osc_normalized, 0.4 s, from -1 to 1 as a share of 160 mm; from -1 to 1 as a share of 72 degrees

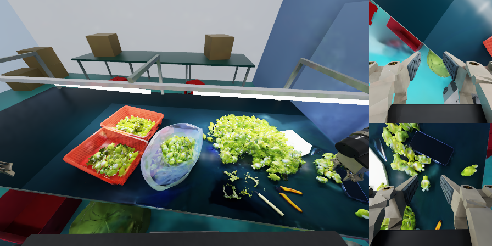R 385 -748 120, 2 -42 -91, -100 -4 0, 42. L 364 783 168, 12 23 -96, 53 -84 -14, 42. Base. Head 0 41. Camera 121 0 679, 75 -1 -66, -1 -100 0

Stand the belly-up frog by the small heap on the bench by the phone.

[0.000, 0.000, 0.000, 0.000, 0.000, 0.000, -0.13, 0.000, 0.000, 0.000, 0.000, 0.000, 0.000, -0.14, -0.008, 0.107, 0.012, 0.000, 0.000]
